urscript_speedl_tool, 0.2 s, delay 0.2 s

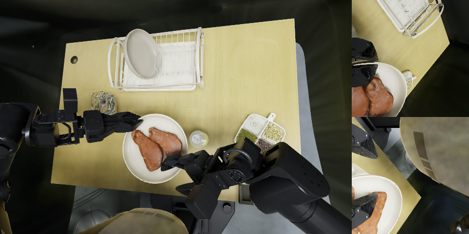R -151 553 -116, -77 56 -30, -54 -32 78, 67. L -256 558 64, 74 65 17, 50 -37 -78, 5. Camera 852, -23 97 12, 97 23 0

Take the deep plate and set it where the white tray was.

speedl(in_tool([0.052, -0.001, -0.036, -0.01, -0.01, -0.03]), a=5) # right
rq_move(1) # right
speedl(in_tool([0.000, 0.000, 0.000, 0.00, 0.00, 0.00]), a=5) # left
rq_move(255) # left
